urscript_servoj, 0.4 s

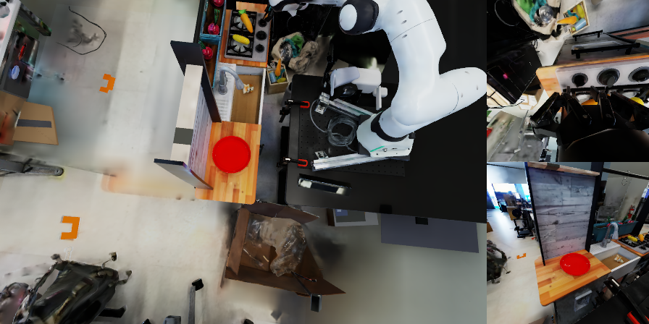R joints -60 79 11 -57 7 152 -59, 505 -636 67, 35 -10 -93, 12 99 -6, 53. Camera 507 392 1144, 1 -21 -98, -99 -13 2
servoj([-1.0493, 1.3719, 0.1866, -0.9980, 0.1181, 2.6493, -1.0274])
rq_move(100)

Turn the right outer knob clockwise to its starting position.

servoj([-1.0425, 1.3851, 0.1917, -0.9808, 0.1068, 2.6603, -1.0535])
rq_move(101)
